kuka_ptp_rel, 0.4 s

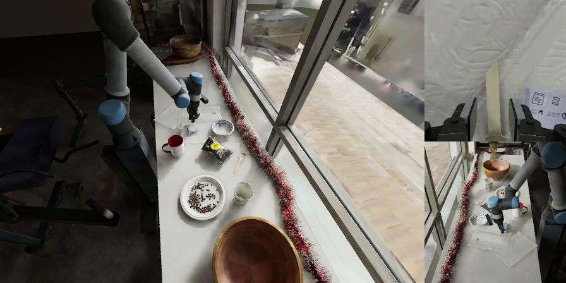R joints -179 -70 131 -139 -94 -20, 386 125 46, -19 -8 -98, 37 -93 0, 26. Camera 319 -729 836, 15 62 -77, 97 -23 0

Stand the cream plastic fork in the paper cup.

PTP_REL {A1 0.05, A2 0.69, A3 0.54, A4 -1.45, A5 -0.17, A6 -1.29}
GRIP(26.1)
